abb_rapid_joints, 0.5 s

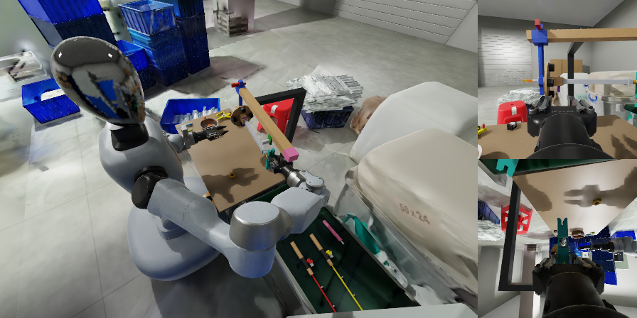R joints -117 -34 54 89 -85 -21 60, 492 -152 643, 14 94 -33, -99 15 0, 28. L joints 100 -39 -14 -138 -26 -7 -37, 420 190 585, 99 -14 2, -14 -99 -1, 40. Camera 75 -585 1304, 32 57 -76, 87 -49 0
T_ROB_R: MoveAbsJ [-117.0,-34.5,54.0,88.6,-84.8,-21.5,60.5], vmax, fine, tool0;
T_ROB_R: g_MoveTo 27.9;
T_ROB_L: MoveAbsJ [100.3,-39.1,-14.5,-138.4,-25.9,-7.3,-36.7], vmax, fine, tool0;
T_ROB_L: g_MoveTo 39.6;

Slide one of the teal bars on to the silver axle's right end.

T_ROB_R: MoveAbsJ [-117.5,-35.4,54.6,89.3,-84.6,-21.3,59.3], vmax, fine, tool0;
T_ROB_R: g_MoveTo 0.6;
T_ROB_L: g_MoveTo 40.4;
